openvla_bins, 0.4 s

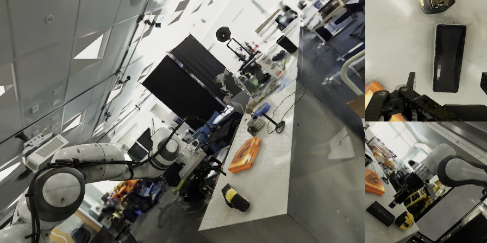R 156 264 866, 77 63 6, -64 77 8, 87. Camera 442, -75 -65 -8

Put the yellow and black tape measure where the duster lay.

128 122 84 119 121 128 254
